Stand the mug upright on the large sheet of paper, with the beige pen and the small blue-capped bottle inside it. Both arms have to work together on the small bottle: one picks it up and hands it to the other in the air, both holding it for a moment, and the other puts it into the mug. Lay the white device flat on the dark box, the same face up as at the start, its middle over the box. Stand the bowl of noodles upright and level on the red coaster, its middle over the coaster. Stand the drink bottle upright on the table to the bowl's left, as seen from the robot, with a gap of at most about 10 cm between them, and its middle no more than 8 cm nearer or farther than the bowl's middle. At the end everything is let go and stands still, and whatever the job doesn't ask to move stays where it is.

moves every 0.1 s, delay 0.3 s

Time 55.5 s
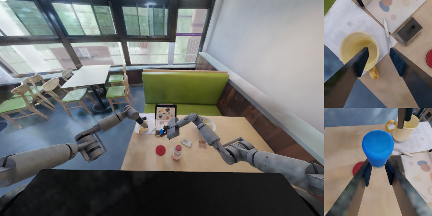C543 R497678353436577505508501600025e583619291 L459684381527593526569501427052e401609302 E500543

L535471468505521488500
L536470468505522487500
L536470467505521487500
L535474469505519488500
L535477472504518489500
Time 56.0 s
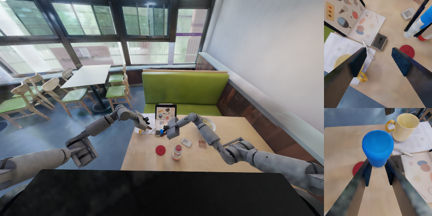C543 R497678353436577505508501600025e583619291 L477667364554582519535499406052e392614298 E500543

L532494483502512493500
L529511492501505497500
L522516497
L517515498
L514512499
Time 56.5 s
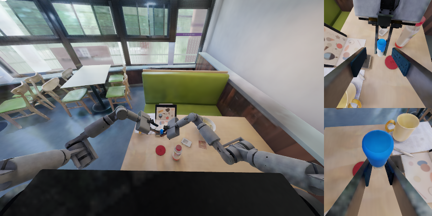C543 R497678353436577505508501600025e583619291 L494661354570571509510502401052e393615297 E500543

L512511499
L506506499499500500462
L502501499499500500462
L501500499500501500473
L501500499500501500486
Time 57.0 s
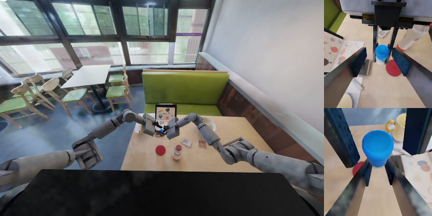C543 R497678353436577505508501600025e583619291 L500667354570571508510502401041e399616296 E500543

L500501498500500500490
L500500499500500500490
L500500499500500500490
hold
hold
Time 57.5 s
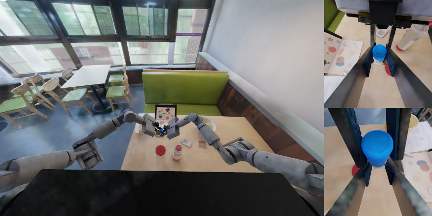C543 R497678354437577505509500600025e583619291 L500667354570571508510501400025e400616296 E500543

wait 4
R500499500500500500532
R501500500500500500532
R500500500500500500522
R500500500500500500509
hold
hold
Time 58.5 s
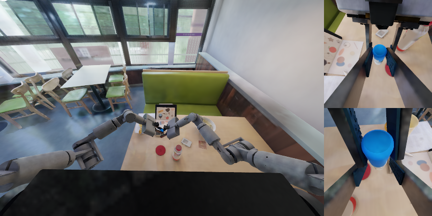C543 R497678354437577505509501600055e584619291 L501667354570571508510501400025e399616296 E500543

hold
R509494499
R518488498
R530487498500501500527 L489495502
R538488497500502500527 L479491503500499500490
R548500496500507500517 L467496520500490500490
R554511496500511500500 L461502535500483500490
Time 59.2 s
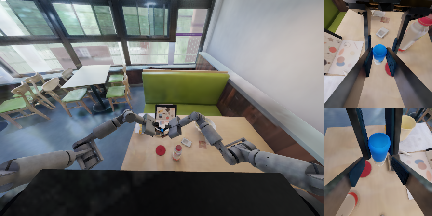C543 R504674353436577505509501600065e589622289 L499667354570571508509501400025e397617296 E500543

R558513494500512499500 L456506542500480500490
R558508495500512500500 L455505545500478500490
R558511495500512500500 L455506545500478500490
R557515495500513500500 L456505545500479500490
R552526495500513500500 L458505542500480500490
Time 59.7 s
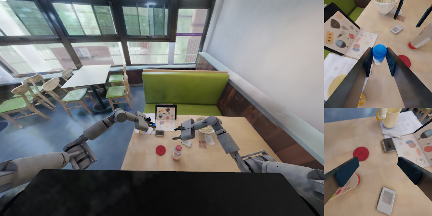C543 R531676351438576517527500596082e607630277 L479666371565571528539501408025e389618293 E500543

R547536495499513499500 L460505539501481500490
R539539495499512499500 L470504529501486501490
R533537497500511500500 L480502520500491501490
R523529497500508500500 L491501510500495500490
R515520497500505500500 L498500502
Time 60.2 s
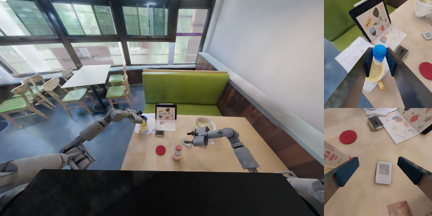C543 R557690350444577531548500587082e620636261 L457668392551570549568502427025e386620291 E500543

R507509499
R501502500
hold
hold
hold
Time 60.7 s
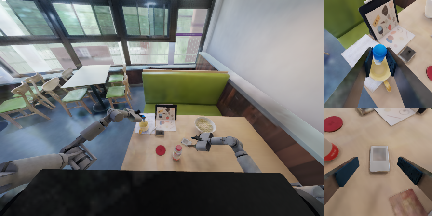C543 R564699349446577535556500583082e622638254 L455669394549570551571501430025e387620291 E500543

L500509500
L500519500
L500529499
L501534499
L501534499499501500490
L501532500
L501524500
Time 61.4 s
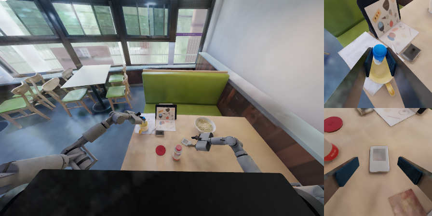C543 R564699349446577535556500583082e622638254 L455680395549570552571502430025e389621290 E500543

L501517500
L500513500
L501512500
L501506500500500499514
L501501500500500499510
